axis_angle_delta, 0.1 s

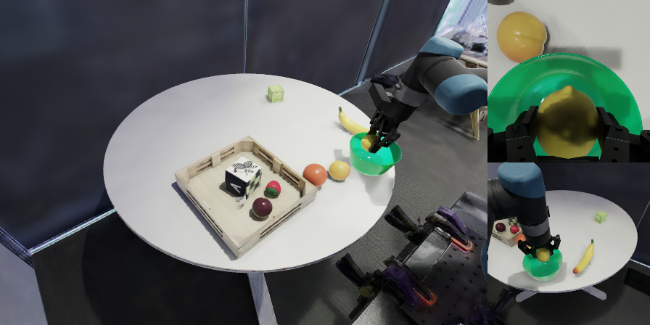R 474 -156 100, 14 15 -98, 71 -70 0, 48. Camera 247 531 606, 55 -45 -70, -63 -78 1

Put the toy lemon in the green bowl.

position: 0.5 0.9 -4.8; rotation: 0.67 0.70 0.27 0.2; gripper: 0.8
